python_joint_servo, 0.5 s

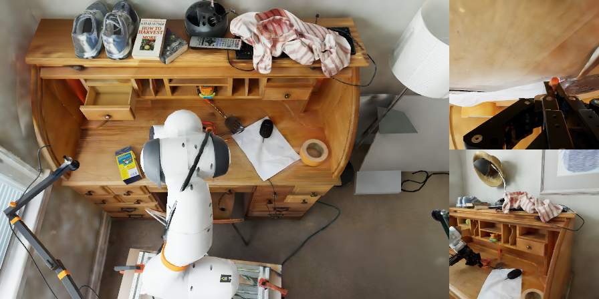R joints 3 38 13 -115 -85 120 148, 603 -1 41, 33 -72 -61, 92 40 3, 6. Camera -31 -91 1218, 45 5 -89, 11 -99 0
arm.servo_j([0.059, 0.672, 0.224, -2.004, -1.477, 2.102, 2.590])
arm.gripper.move(0.006)

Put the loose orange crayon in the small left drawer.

arm.servo_j([0.067, 0.625, 0.220, -2.039, -1.434, 2.101, 2.552])
arm.gripper.move(0.000)
